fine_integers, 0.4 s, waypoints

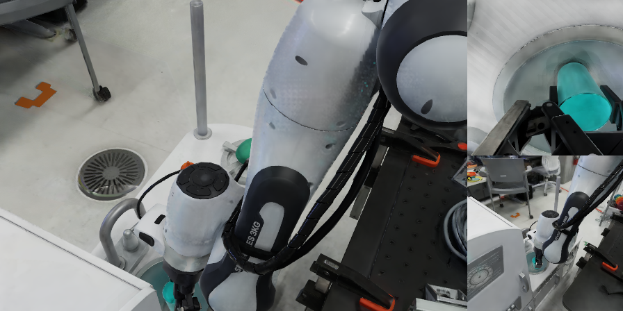R 582 177 -8, 13 14 -98, -73 68 0, 47. Camera 309 438 820, 33 -56 -76, -86 -50 0
58241,17700,-777,-11773,27167,1090,4746

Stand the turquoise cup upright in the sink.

58752,18132,-1292,-11967,26996,1286,806
